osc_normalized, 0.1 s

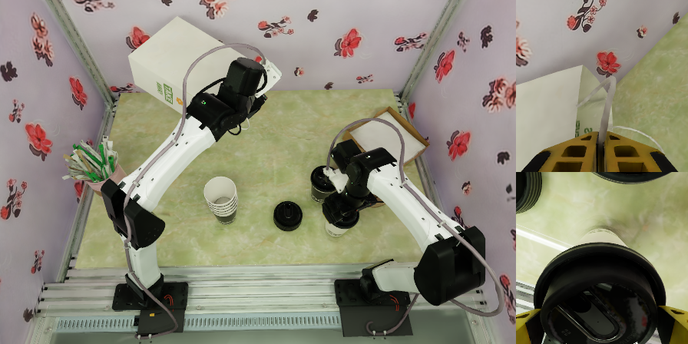R 191 -233 138, 0 0 -100, 41 -91 0, 74. L 445 24 366, 87 -15 -47, -44 -68 -59, 3. Camera -168 8 965, 51 0 -86, -2 -100 0

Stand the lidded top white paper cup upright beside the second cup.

[-0.008, 0.000, -0.016, -0.007, 0.008, 0.000, -0.51, 0.000, 0.000, 0.000, 0.000, 0.000, 0.000, 1.00]
